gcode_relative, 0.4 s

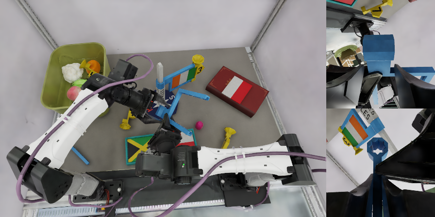R 201 5 271, 91 10 -41, 18 79 59, 14. L 222 16 270, -7 -71 -70, 75 -50 43, 56. Camera -33 32 816, 45 -3 -89, -7 -100 -1

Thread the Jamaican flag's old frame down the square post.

T1 G91 G1 X0.0 Y0.0 Z0.0 A0.0 B0.0 C0.0 S0.0
T2 G91 G1 X0.4 Y-0.1 Z-0.1 A0.0 B0.0 C0.0 S56.4
